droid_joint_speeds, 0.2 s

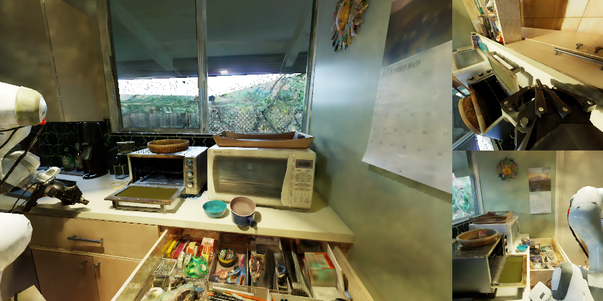R joints 44 20 25 -118 -59 101 72, 362 394 287, 60 -51 -61, -21 64 -74, 0. Camera 25 -580 689, 86 48 -19, 49 -87 0

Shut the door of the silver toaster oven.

[0.01, 0.29, -0.18, 0.36, -0.12, -0.21, -0.24, 1.00]
